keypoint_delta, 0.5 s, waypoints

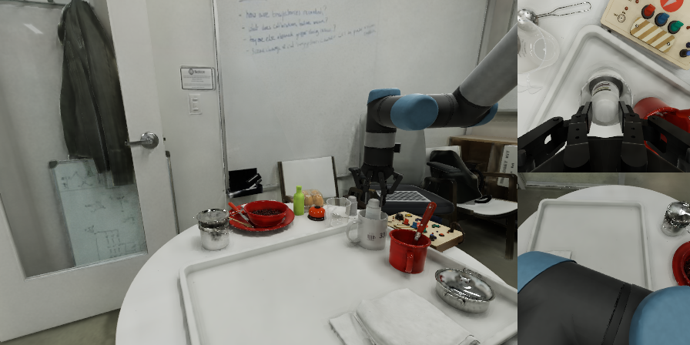R 328 267 682, 0 100 0, 82 0 -58, 31. Camera 414, -1 25 97, 100 3 0

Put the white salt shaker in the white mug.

R501531499524500482474500518
